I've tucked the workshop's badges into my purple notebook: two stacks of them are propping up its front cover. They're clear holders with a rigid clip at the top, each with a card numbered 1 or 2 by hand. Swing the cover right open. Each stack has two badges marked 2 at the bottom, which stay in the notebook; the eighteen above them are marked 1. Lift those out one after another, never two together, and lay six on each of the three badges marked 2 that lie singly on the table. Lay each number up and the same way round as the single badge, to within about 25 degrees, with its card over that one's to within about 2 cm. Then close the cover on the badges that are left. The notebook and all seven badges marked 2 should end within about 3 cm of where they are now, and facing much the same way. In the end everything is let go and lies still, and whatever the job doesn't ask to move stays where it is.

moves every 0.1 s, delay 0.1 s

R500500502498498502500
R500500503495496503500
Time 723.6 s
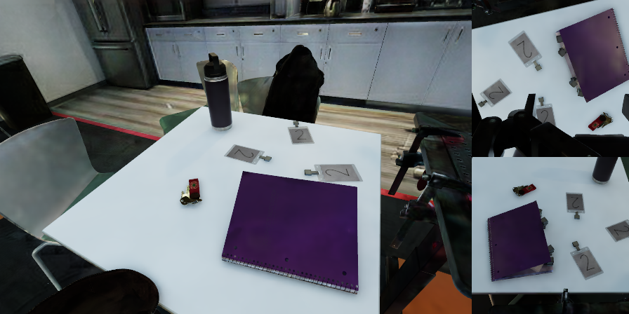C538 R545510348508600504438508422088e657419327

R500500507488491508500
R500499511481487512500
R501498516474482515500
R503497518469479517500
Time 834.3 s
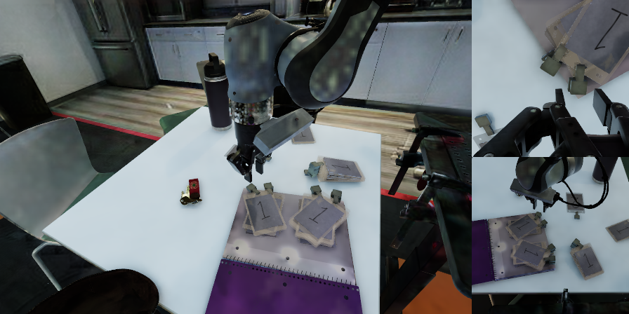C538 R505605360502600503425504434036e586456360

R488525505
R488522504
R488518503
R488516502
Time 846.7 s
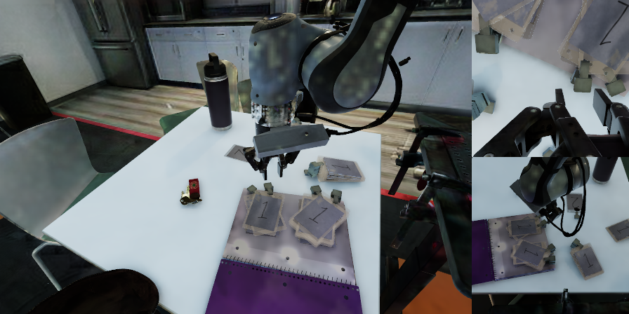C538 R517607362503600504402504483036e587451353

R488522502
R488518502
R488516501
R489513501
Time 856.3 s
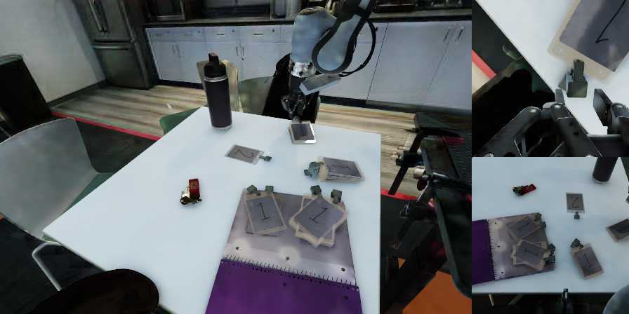C538 R550611451500599514411507455036e606461391

R493471485499499499500
R485470468497498499500
R478471454496497498500
R469479434496496498500
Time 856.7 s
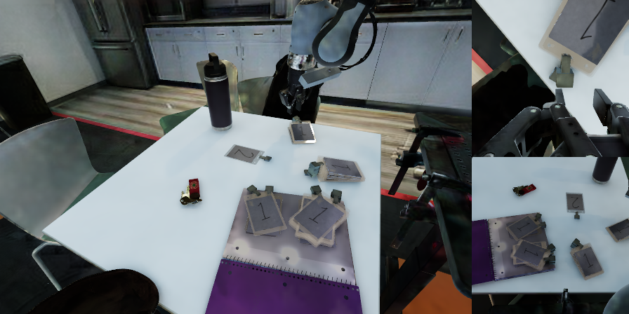C538 R546604447499599514412506453036e606456388

R462487421495495497500
R457494411495496497500
R455497407495496497500
R454498408495497497500
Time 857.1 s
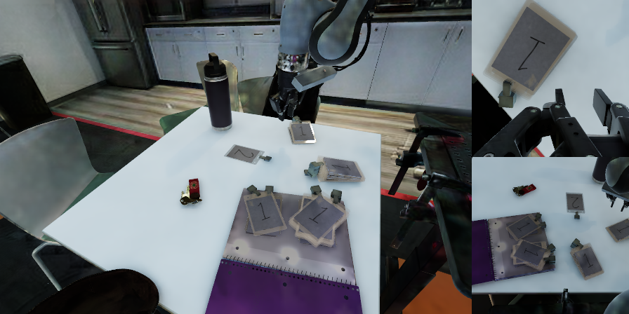C538 R534600424499599510416504446036e603451380

R455498410495497497500
R454499412496497497500
R454499413496497497500
R454507416496498497500
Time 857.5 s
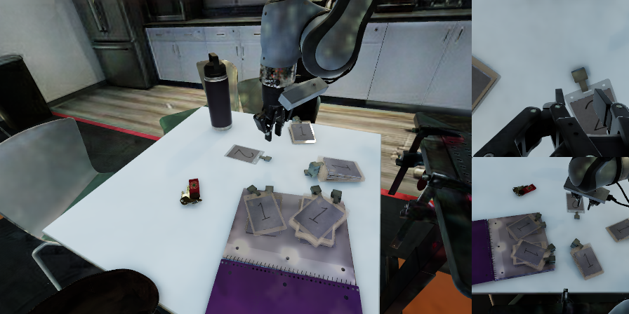C538 R519600391499600506422503438036e595450369

R453515421497499497500
R457524434497500498500
R461532445497501498500
R470536462498503498500
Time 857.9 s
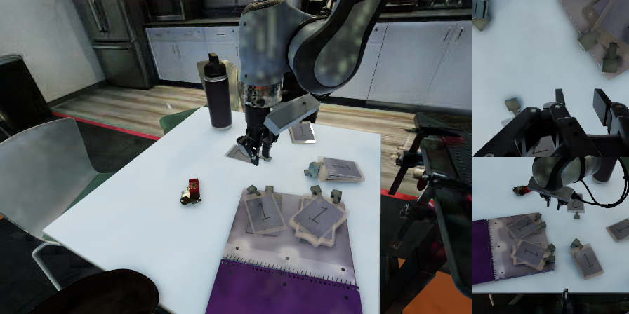C538 R508602368500600504425502433036e589453361

R477536476498504498500
R484533490499505498500
R488529498499504498500
R491524502500504499500
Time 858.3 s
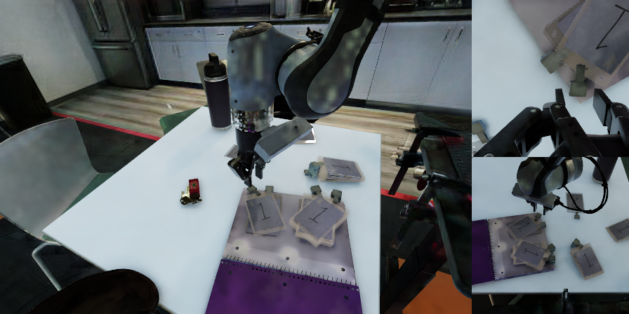C538 R505610361501600502425502434036e583459359

R491521502500504499500
R491517501500504500500
R491515500500503500500
R491512500500503500500
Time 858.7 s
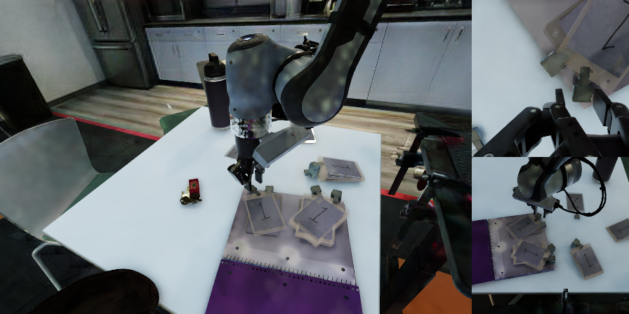C538 R505613362502600502425503434036e582462360

R491510500500503500500
R491509500500503500500
R492508499500503500500
R493508499500503500500
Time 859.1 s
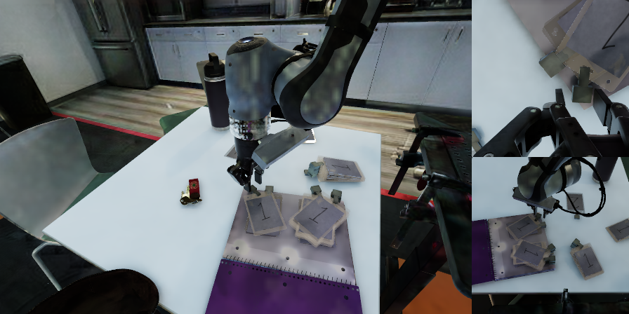C538 R505614362502600502425503434036e581463360

R493508499500503500500
R494508499
R495506499
R497504500
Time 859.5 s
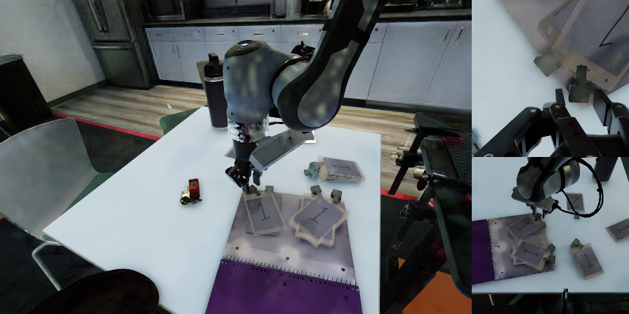C538 R503616361501600502424503436036e580465360

hold
hold
R502498500
R502497500
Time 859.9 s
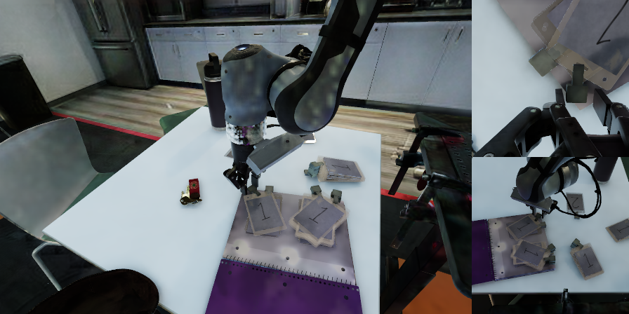C538 R502617362501600502423502436036e580466360

R502498499
R502498499
R502498500
R502498500
R502498500
R502497500
R502497500
R502497500
R501498500
R502498499
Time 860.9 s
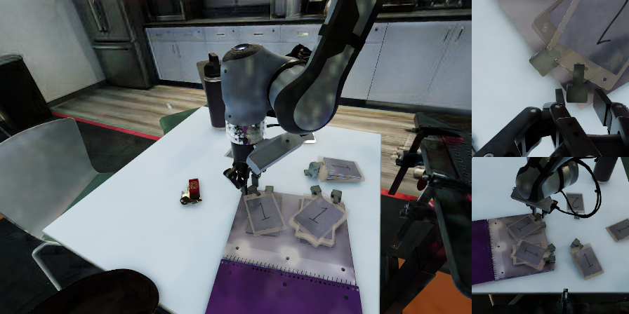C538 R502616362502600502423503436036e580466360

R502499499
R502499499
R502500499
hold
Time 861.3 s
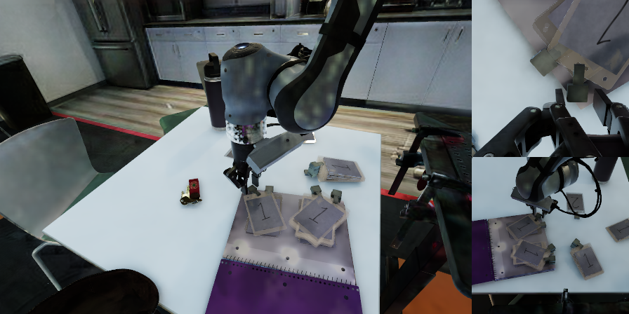C538 R503616362502600502423503436036e580465359

hold
hold
hold
hold
R499500500500501500464
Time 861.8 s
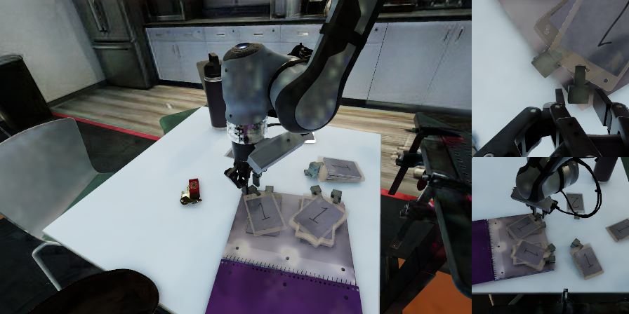C538 R503616361502600502423503436036e580465359

R499500500500502500464
R499500500500501500468
R499500500500499500478
R499500500501499500480
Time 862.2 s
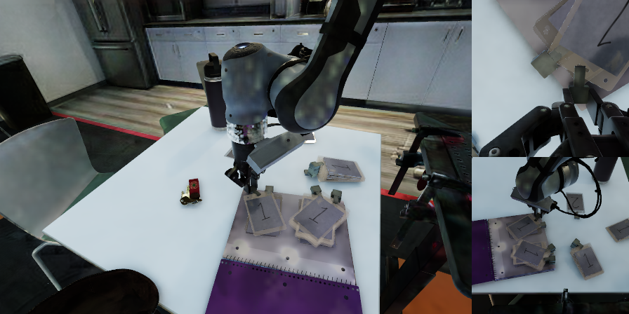C538 R503616361502600502423503437021e580465359

R499500500501499500480
R499496501501499500480
R500493502
R500486503
R501480502
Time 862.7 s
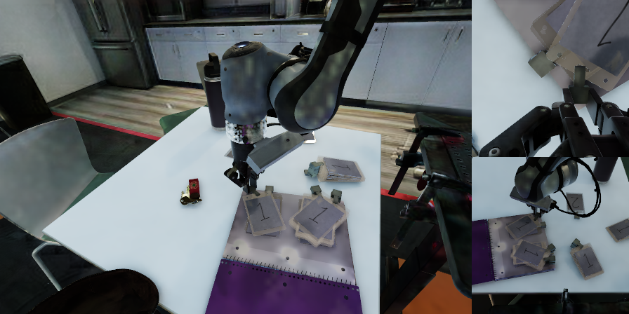C538 R502615361502600502423503436021e580464359

R505472505
R508467506
R515463516500501500490
R521461525500502500490
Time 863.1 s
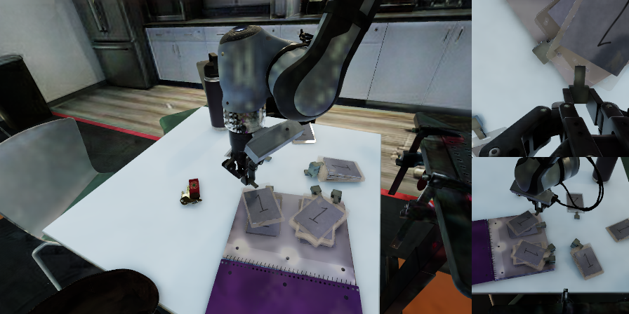C538 R502607363501600504423503437021e584458359

R531466541501504500490
R538472552501504500490
R545482564502505500490
R550490573503506500490
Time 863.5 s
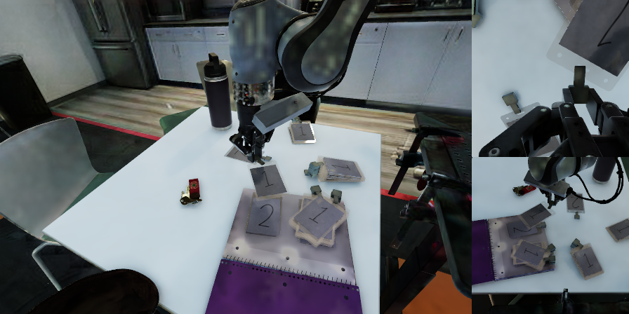C538 R508598375501600506420504440021e590451362

R550496577503506501490
R549499578503505502490
R547500578504505503490
R546500578504505503490
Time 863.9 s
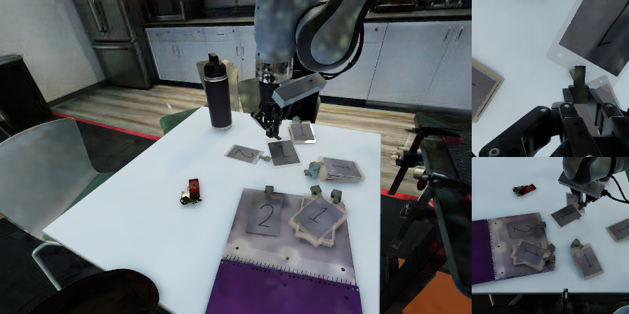C538 R525597404503600509415507448021e598448369

R545500578505504503490
R544500578505504502490
R542503575504503502490
R539506573504502502490
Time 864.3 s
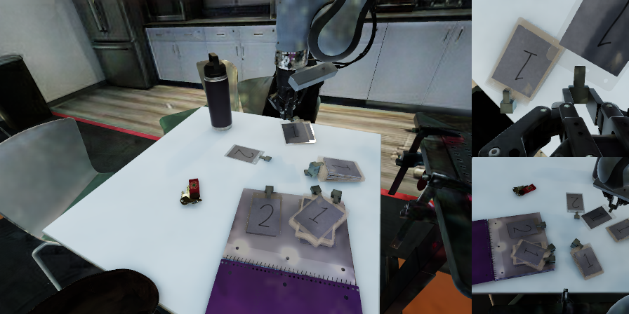C538 R537596425503599513412508453021e603447376

R531517565504501502490
R523528557503500502490
R513538543
R506543533
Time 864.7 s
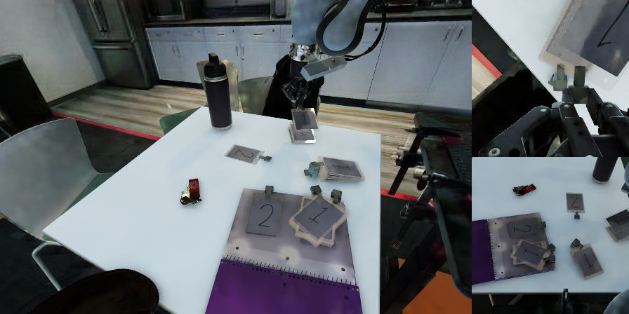C538 R550598444503599515410509457021e607449382

R498540522501498502490
R494535516501498502490
R492526512502497502490
R493520510502497501490
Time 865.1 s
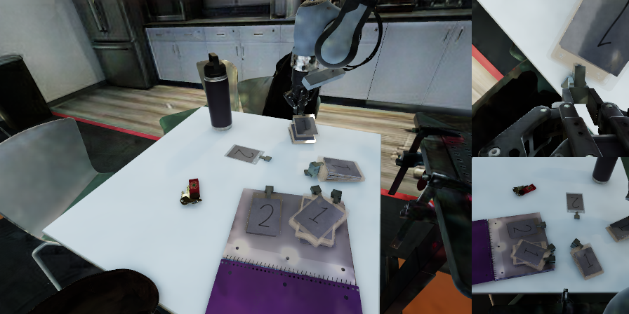C538 R552607448503599515410509458021e605456387

R494515509502498501490
R495511509
R495509508
R495509507
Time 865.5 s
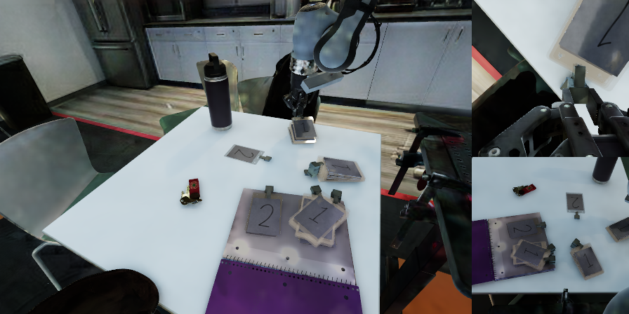C538 R551609449502599515410509457021e604458388

R495509507
R496509507
R496509506
R497507504
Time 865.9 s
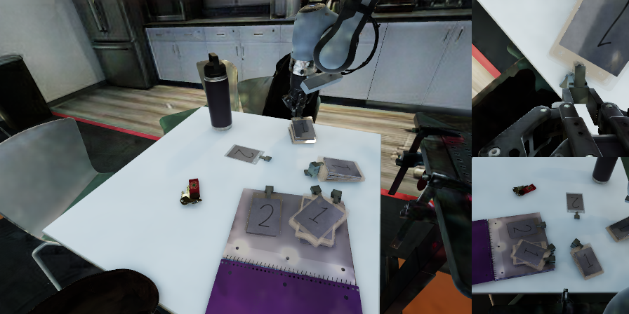C538 R550609450502599516411509456021e604459389

R498504502
hold
hold
R500498500
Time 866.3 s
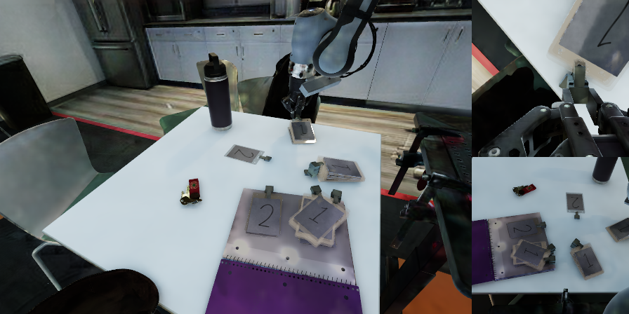C538 R550611451501599517411509455021e603461390

R501498499
R501498499
R501498498
R501498498
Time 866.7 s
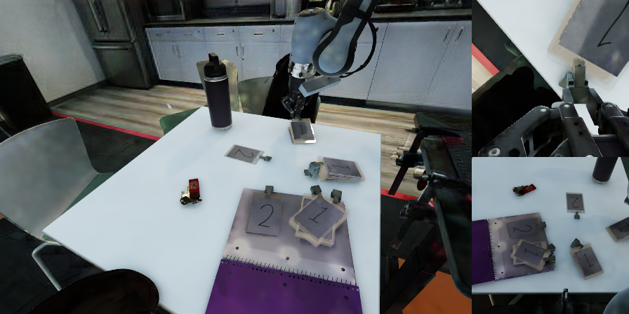C538 R549611451501599517411508456021e603461389

R501498498
R501498498
R501498498
R501498498
R501498498
R501498498
R501498499
R502498499
R502499499
R502499499
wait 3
